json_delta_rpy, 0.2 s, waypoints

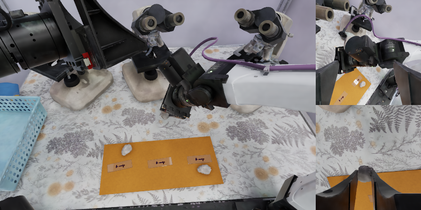R 287 -45 109, 56 19 -80, -23 -90 -38, 23. L 217 42 398, 59 -80 -10, -67 -56 49, 87. Camera -47 -2 571, 61 -2 -79, -5 -100 -1

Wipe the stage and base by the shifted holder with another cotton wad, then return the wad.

{"right": {"position": {"x": 35.4, "y": -1.8, "z": 37.3}, "rotation": {"roll": 0.0, "pitch": -17.0, "yaw": 7.6}, "grip": 0.00}, "left": {"position": {"x": 0.0, "y": 0.0, "z": 0.3}, "rotation": {"roll": 0.0, "pitch": -0.1, "yaw": 0.0}}}
